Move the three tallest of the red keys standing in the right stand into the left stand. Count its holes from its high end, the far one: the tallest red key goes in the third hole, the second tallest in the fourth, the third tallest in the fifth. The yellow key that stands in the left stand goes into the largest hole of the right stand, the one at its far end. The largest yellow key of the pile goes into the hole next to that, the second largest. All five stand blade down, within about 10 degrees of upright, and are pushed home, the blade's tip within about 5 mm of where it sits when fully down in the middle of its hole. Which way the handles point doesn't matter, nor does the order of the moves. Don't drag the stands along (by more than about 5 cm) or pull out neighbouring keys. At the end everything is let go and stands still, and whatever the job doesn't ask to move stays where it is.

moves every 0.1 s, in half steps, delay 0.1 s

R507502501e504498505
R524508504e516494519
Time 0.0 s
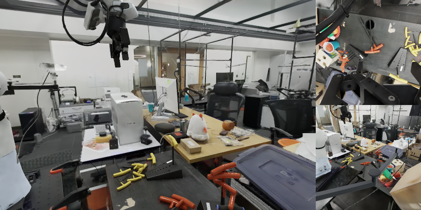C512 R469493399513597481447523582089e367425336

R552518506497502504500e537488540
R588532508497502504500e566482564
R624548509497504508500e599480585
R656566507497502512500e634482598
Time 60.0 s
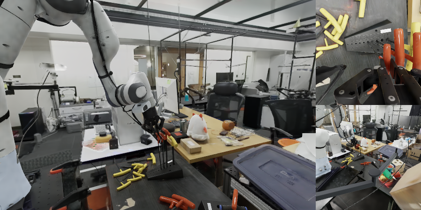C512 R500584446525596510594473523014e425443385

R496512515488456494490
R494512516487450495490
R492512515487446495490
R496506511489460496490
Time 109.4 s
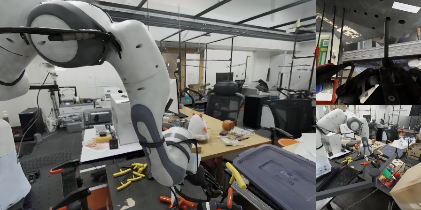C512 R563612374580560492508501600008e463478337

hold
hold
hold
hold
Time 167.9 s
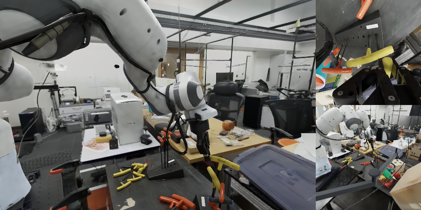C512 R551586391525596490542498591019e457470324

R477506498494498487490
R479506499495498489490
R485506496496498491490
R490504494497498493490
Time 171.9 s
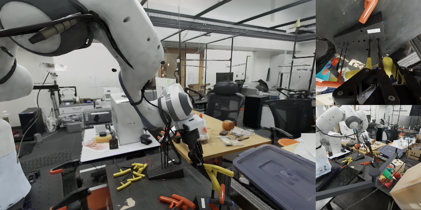C512 R546595390534593485541500591019e458469327

R502506513
R501506511503498501514
R501506511503498501511
R501506511503498501511
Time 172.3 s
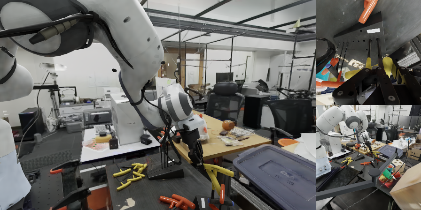C512 R546595391534593485541499591020e458470327

R501506506501498502510
hold
R502494499
R501492497
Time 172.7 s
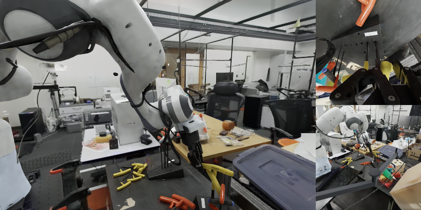C512 R546597392533593487541498591031e458471327

R501492497
R498494496
R498494496
R497496495
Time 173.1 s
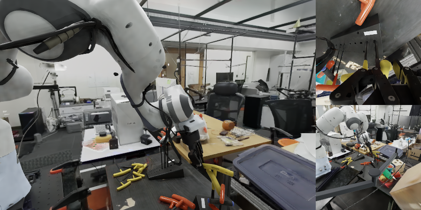C512 R546597392534593487540498592031e458471327

R491476495
R486458494
R476430492
R463410487
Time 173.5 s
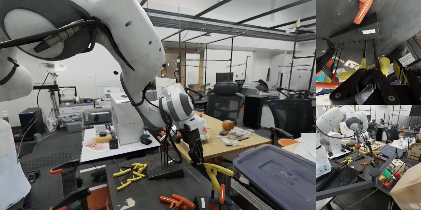C512 R547594394535593488540497592031e458470327

R447390477497502504505
R434378470495504503505
R424372463493504503507
R420372459493504503500
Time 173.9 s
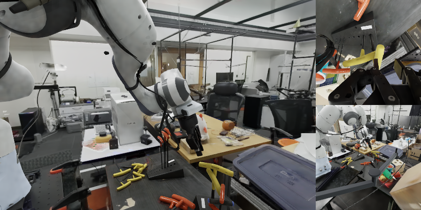C512 R544579395535593490540495592036e452461325

R425392459491502504505
R433414457490502503500
R449450463490502503500
R463476469493504503500
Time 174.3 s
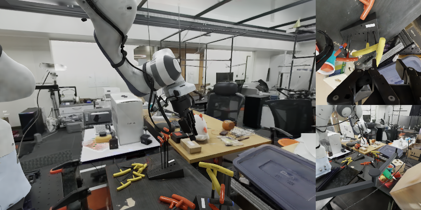C512 R537562393535593490539496592041e441448323

R473492475495504503500
R480498481
R483498484
R486496485
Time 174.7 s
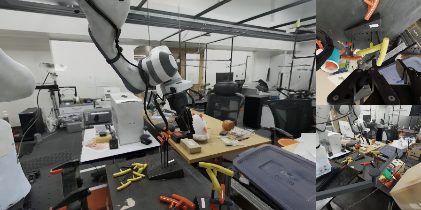C512 R534561391535593488539497592041e438445324

R489496486
R493494490
R496496495
hold
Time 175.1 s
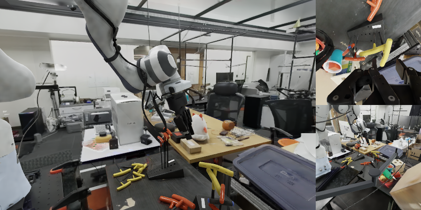C512 R533561389534593487541498591041e437444324

hold
hold
hold
hold
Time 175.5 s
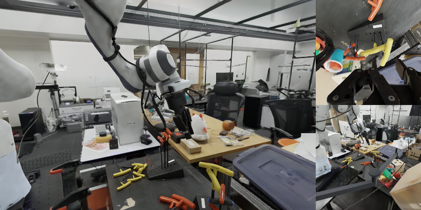C512 R533560389534593486541499591041e436443324

hold
hold
hold
hold
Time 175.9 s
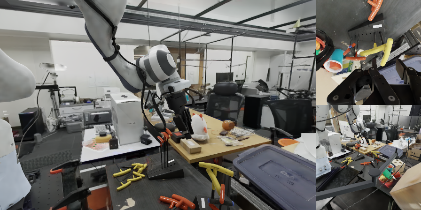C512 R533560389534593486541499591041e436443324

hold
hold
hold
hold
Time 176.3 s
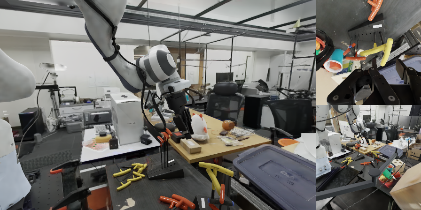C512 R533560389534593486541499591041e436443324

hold
hold
hold
hold
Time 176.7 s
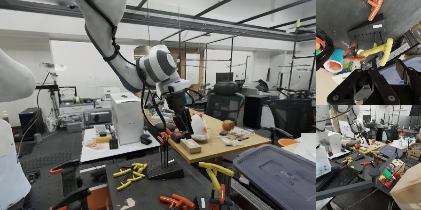C512 R533560389534593486541499591041e436443324

done
